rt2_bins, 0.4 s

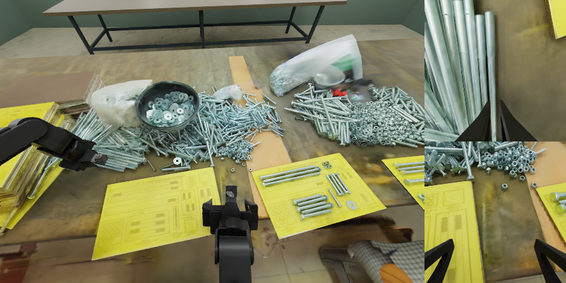R 435 -249 54, 76 -3 -64, -2 -100 2, 99. L 580 232 38, 13 -3 -99, -96 23 -14, 11. Camera 287 -205 557, 60 1 -80, 0 -100 -1

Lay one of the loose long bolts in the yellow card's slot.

0 128 128 128 128 128 128 2 128 128 124 128 128 128 224
